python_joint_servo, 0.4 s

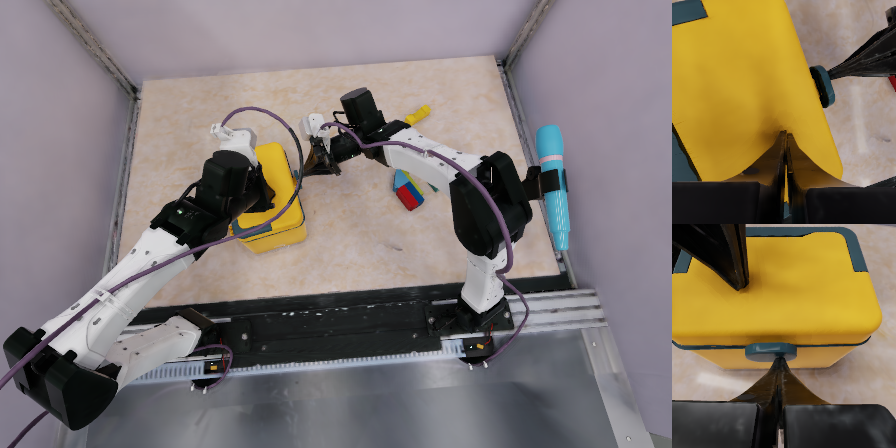R joints 30 114 83 -11 -65 -40, 342 53 148, -19 95 -27, 98 19 0, 0. L joints -34 69 54 -26 -8 -28, 290 125 173, 69 -30 -66, -14 -95 28, 0. Camera -36 -3 840, 34 -1 -94, -8 -100 -2
right.servo_j([0.517, 1.994, 1.442, -0.184, -1.142, -0.705])
right.gripper.move(0.000)
left.servo_j([-0.587, 1.206, 0.943, -0.459, -0.133, -0.486])
left.gripper.move(0.000)

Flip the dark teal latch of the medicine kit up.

right.servo_j([0.457, 1.977, 1.473, -0.371, -1.195, -0.835])
right.gripper.move(0.040)
left.servo_j([-0.575, 1.183, 1.051, -0.642, -0.125, -0.473])
left.gripper.move(0.050)
